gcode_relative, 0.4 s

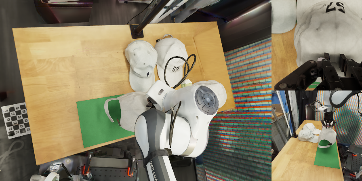R 454 -23 220, -3 -5 -100, -98 -21 4, 17. Camera 383 292 886, 19 -35 -92, 15 -91 38

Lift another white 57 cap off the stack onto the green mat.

G91 G1 X-13.1 Y37.7 Z-26.3 A-0.1 B0.3 C-2.6 S0.0
